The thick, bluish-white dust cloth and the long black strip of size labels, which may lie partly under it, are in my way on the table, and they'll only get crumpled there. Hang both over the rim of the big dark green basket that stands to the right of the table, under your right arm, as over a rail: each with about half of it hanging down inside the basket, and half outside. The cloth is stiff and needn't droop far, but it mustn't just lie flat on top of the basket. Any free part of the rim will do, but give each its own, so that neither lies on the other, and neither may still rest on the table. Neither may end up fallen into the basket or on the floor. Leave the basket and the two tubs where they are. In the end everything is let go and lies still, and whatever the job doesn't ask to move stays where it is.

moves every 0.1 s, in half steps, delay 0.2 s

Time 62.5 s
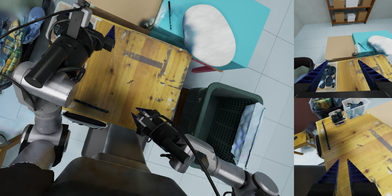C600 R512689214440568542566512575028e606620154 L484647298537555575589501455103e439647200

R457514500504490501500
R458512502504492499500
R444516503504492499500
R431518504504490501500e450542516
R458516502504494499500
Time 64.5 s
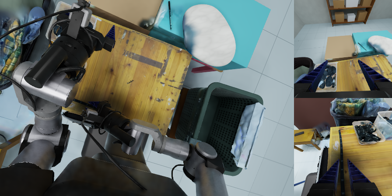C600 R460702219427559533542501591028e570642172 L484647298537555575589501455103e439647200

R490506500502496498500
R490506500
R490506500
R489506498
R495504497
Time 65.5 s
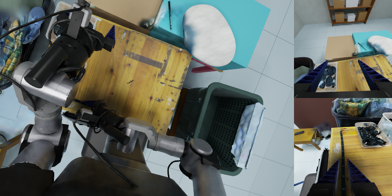C600 R455704220426559532540500592028e565642176 L484647298537555575589501455103e439647200

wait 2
R498504500500498502500
R494508501
R493512504
R489508504
R491508504
R491508504
R491508504
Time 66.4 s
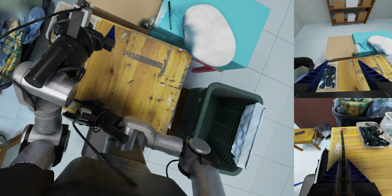C600 R454706220425559532539500592028e564642176 L484647298537555575589501455103e439647200

R491508504
R491508504
R493508504
R495510503
R495510503
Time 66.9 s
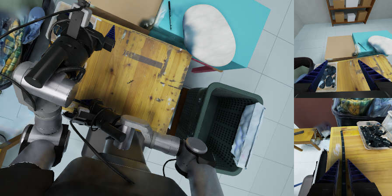C600 R451708221425559532539500592028e561642177 L484647298537555575589501455103e439647200

R496510501
R498510500
R498508500
R498508500
R498512500
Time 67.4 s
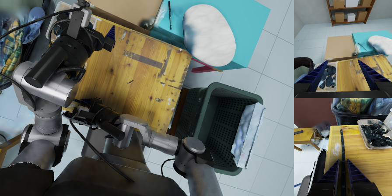C600 R451710222425559532539499592028e559642177 L484647298537555575589501455103e439647200

R500510498
R500500500
R500500500
hold
hold
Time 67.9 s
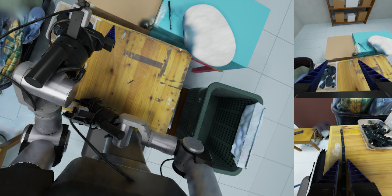C600 R450711222425558532539500592028e558642177 L484647298537555575589501455103e439647200

R500500500500500502473
R500500500500500502473
R502502500500500500487
R502502500500500500490
R502502500500500500490
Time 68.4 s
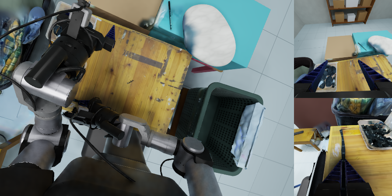C600 R450711222425558532539500592011e558642177 L484647298537555575589501455103e439647200

R502502500500500500491
hold
hold
hold
hold
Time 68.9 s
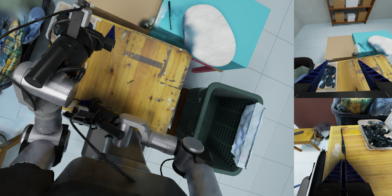C600 R450711222425558532538500592011e559642177 L484647298537555575589501455103e439647200

hold
hold
hold
hold
hold
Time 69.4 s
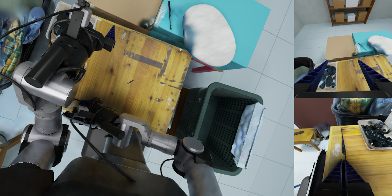C600 R450711222425558532538500592011e559642178 L484647298537555575589501455103e439647200

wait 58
R517474505
R533448512
R532424518
R526416515
R527418515
R527418515
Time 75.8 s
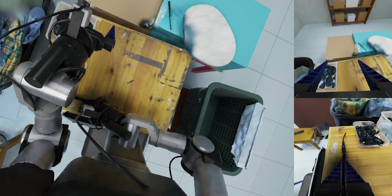C600 R458703223426560531539500592011e568640179 L484647298537555575589501455103e439647200

R533420512
R538422509503502504491
R548422507503506504491
R556422503503508504491
R561424500503510504491
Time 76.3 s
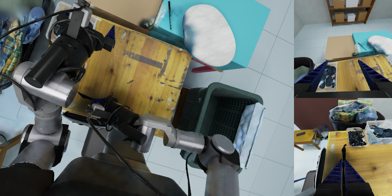C600 R470687226427560533541500591011e581633182 L484647298537555575589501455103e439647200

R562426496501510504491
R560438496501510504491
R555448499503508504491
R543458500503506504491
R547464501503510504491
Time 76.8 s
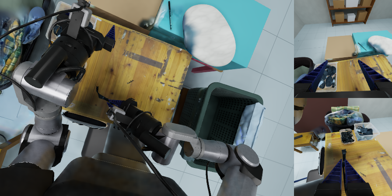C600 R488672226430560540549499587011e596626175 L484647298537555575589501455103e439647200

R555468499501514504491
R559470500503516504491
R560476504503516504491
R562484502501516504491
R560486504502516502491
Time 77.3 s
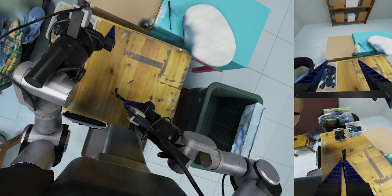C600 R504667226436559548560499580011e607618165 L484647298537555575589501455103e439647200

R535486501502510502491
R525486501503508504491
R527486503503508504491
R527490503502508502491
R519488502502506502491
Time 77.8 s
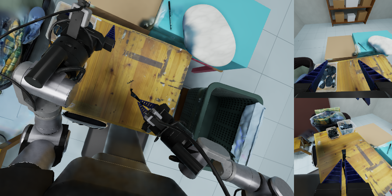C600 R517666227441559555568499573011e612611155 L484647298537555575589501455103e439647200

R513490502
R509488502503502504491
R507490503
R507492503502502502491
R507492503502504502491
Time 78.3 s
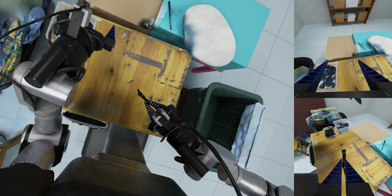C600 R524666227444559559572499569010e614607150 L484647298537555575589501455103e439647200

R507492503
R502490502
R496490503
R495492503
R493492504
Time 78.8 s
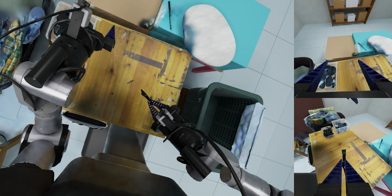C600 R527666227446559560574499568010e615605148 L484647298537555575589501455103e439647200

R493490504
R493490504
R492492502
R494494499
R498496500
hold
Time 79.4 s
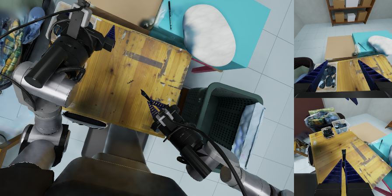C600 R526665227445558560574499568010e615605148 L484647298537555575589501455103e439647200

hold
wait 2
R531500500500510500491
R560500502500516500491
R573502499500518500491
R549502500500512498491
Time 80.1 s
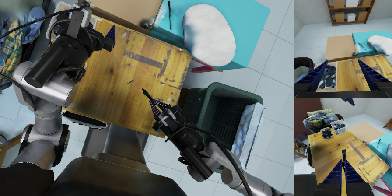C600 R530664228447558563576500564010e615603146 L484647298537555575589501455103e439647200

R549506500498512498491
R564502503500516500491
R578504503500518498491
R551504500500512498491
R549504500500512498491
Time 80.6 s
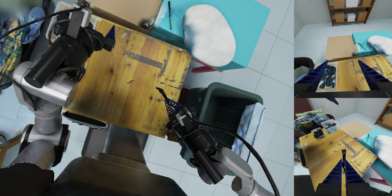C600 R545664228456558569585500553010e617594138 L484647298537555575589501455103e439647200

R564502501500516500491
R578504501500518498491
R551504500500510498491
R551504500500510498491
R566502501500516498491
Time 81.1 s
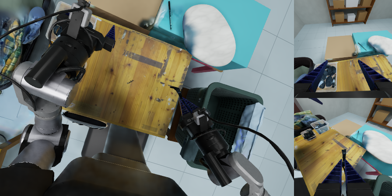C600 R560664229466558574591500542010e616587131 L484647298537555575589501455103e439647200

R578506501500520498491
R551504500500512498491
R551504500500512498491
R566502501500516500491
R578504501500518500491
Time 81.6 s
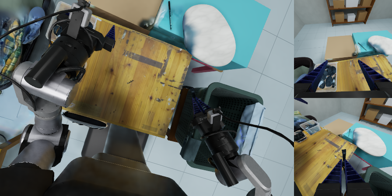C600 R574665229475558578595499531010e615583127 L484647298537555575589501455103e439647200

R551502500500512498491
R551502498500512498491
R563502499500516500491
R578504501498520500491
R551502500498512500491
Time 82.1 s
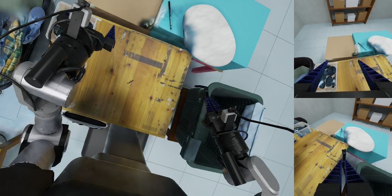C600 R589664230485558580598499519010e614581123 L484647298537555575589501455103e439647200

R551502500500512498491
R565502499500516500491
R577504499500518500491
R551502500500512498491
R551502500500514500491
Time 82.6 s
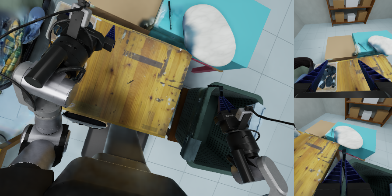C600 R604665230496558581600500505010e613580122 L484647298537555575589501455103e439647200

R565502499500516500491
R578502501500518498491
R551500500500512500491
R551500500500512500491
R566502501500516500491
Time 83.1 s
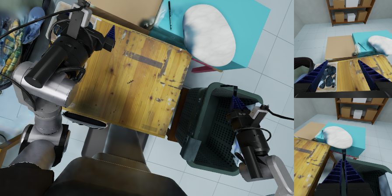C600 R619665230507558581600499492010e613580122 L484647298537555575589501455103e439647200

R572502502500518498491
R551502500500512498491
R540502498500510500491
R540502498498510500491
R538502498498508498491
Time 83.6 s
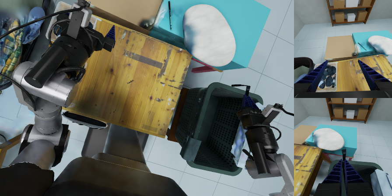C600 R633665231516558580598499480010e614581123 L484647298537555575589501455103e439647200

R531500500500508498491
R526502499500506500491
R520502498500504500491
R518502496500504500491
R516502499
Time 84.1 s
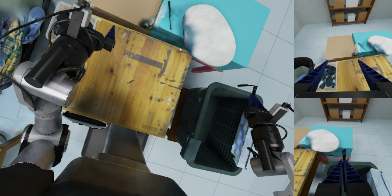C600 R640665231521558579597499474010e615581125 L484647298537555575589501455103e439647200

R516502499500504500491
R516502499
R512502498500504500491
R508502498
R504502499
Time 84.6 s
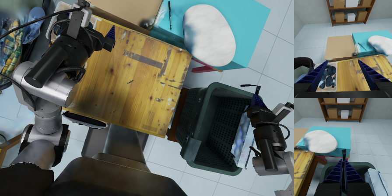C600 R644665231523558578596499472010e615581126 L484647298537555575589501455103e439647200

hold
R502502498
hold
hold
hold
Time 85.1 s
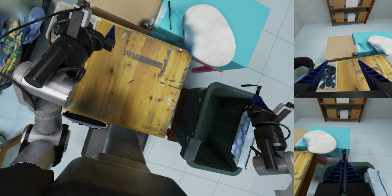C600 R644665231524558578596499471010e615581126 L484647298537555575589501455103e439647200

hold
hold
hold
hold
hold
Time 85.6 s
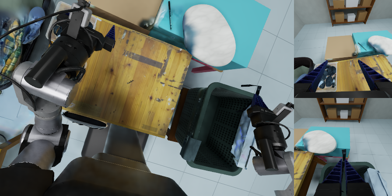C600 R644665231524558578596499471010e615581126 L484647298537555575589501455103e439647200

hold
hold
hold
hold
hold
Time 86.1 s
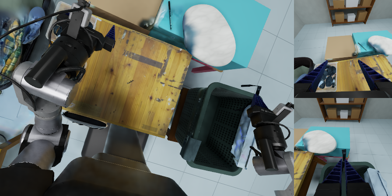C600 R644665231524558578596499471010e615581126 L484647298537555575589501455103e439647200

hold
hold
hold
hold
hold
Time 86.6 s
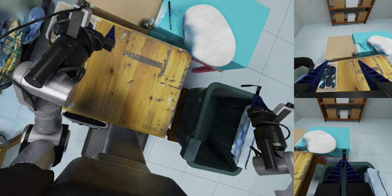C600 R644665231524558578596499471010e615581126 L484647298537555575589501455103e439647200

hold
hold
hold
hold
hold
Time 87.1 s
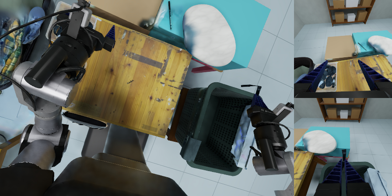C600 R644665231524558578596499471010e615581126 L484647298537555575589501455103e439647200

hold
hold
hold
hold
hold
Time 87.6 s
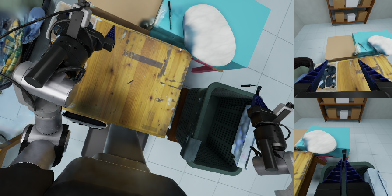C600 R644665231524558578596499471010e615581126 L484647298537555575589501455103e439647200

hold
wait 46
R500526502
R501552504
R498566502
R499568504
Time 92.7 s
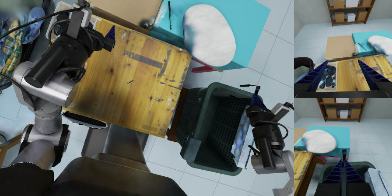C600 R645667231524558578596499471010e615583126 L484647298537555575589501455103e439647200

R500570502
R502570502
R502544500
R500538500
R501542504
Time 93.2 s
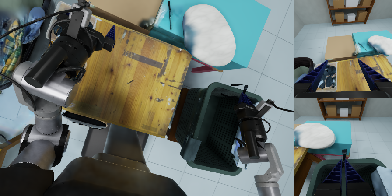C600 R644686231524558578596500471010e612600128 L484647298537555575589501455103e439647200

R500546500
R502524502
R502520500
R500520502
R500522500
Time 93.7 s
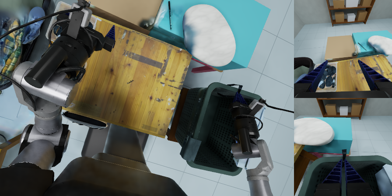C600 R644694231524558578596500470010e609608130 L484647298537555575589501455103e439647200

R500518502
R500516502
R500512502
R500510502
R500512502
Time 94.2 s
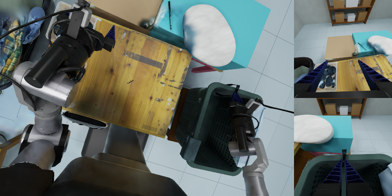C600 R644699231524558578596500470010e608611131 L484647298537555575589501455103e439647200

R500512500
R500506500
hold
hold
hold
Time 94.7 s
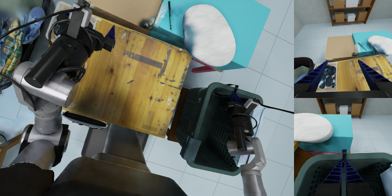C600 R645702231524558578595500470010e607613132 L484647298537555575589501455103e439647200

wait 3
R500500500500500500524
R500500500500500500524
R500500500500500500518
hold
hold
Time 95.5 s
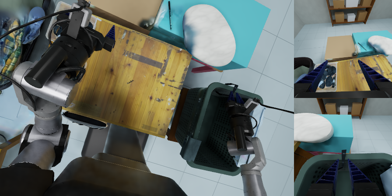C600 R644702231524558578596499471032e607613132 L484647298537555575589501455103e439647200

hold
hold
R500464500
R500426502
R499408504
